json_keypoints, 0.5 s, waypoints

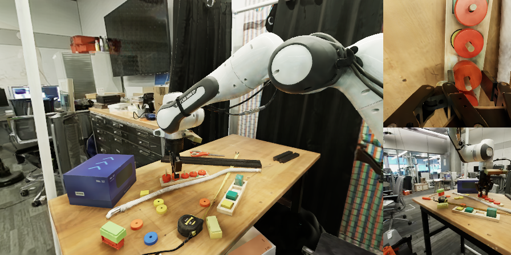R 708 28 37, 1 0 -100, -91 43 -1, 36. Camera 115 474 432, 71 -66 -25, -68 -73 -3
{"arm": {"points": [706.2, 27.5, 157.2, 732.8, 15.9, 37.5, 682.5, 39.5, 37.0]}}

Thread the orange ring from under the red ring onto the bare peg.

{"arm": {"points": [705.0, 27.5, 157.1, 749.0, 7.6, 37.5, 663.2, 47.9, 36.7]}}
